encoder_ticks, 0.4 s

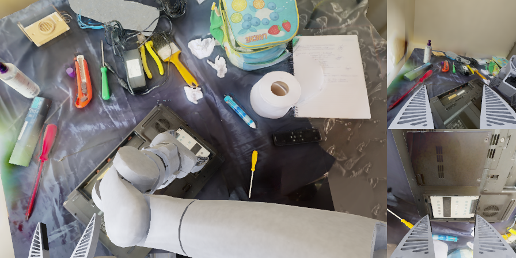R joints 40 10 -131 -87 25 -42 60, 535 6 72, 35 -31 -88, 67 74 0, 100. L joints 141 -16 -10 -168 -17 30 -11, 357 260 173, 94 0 -35, 11 -95 30, 118. Camera 378 29 781, 28 -5 -96, -3 -100 4
2505,2166,562,1053,2327,1575,2729,100,3650,1862,1937,141,1854,2394,1922,118

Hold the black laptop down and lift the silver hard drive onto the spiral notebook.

2489,2168,559,1060,2315,1566,2730,102,3650,1862,1937,141,1854,2394,1922,118
